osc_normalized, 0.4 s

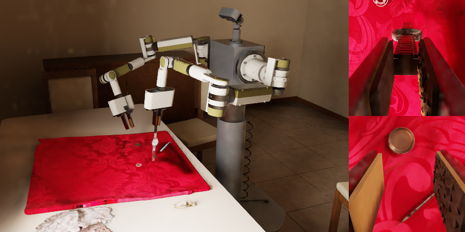R 524 -209 107, -22 36 -91, 86 50 -1, 30. L 461 96 231, 11 -9 -99, -95 -31 -8, 14. Camera 943 1678 867, -32 -88 -34, -94 34 0

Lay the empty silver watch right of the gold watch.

[0.000, 0.000, 0.000, 0.000, 0.000, 0.000, 0.29, 0.249, 0.441, -0.058, 0.211, -0.176, -0.381, 1.00]
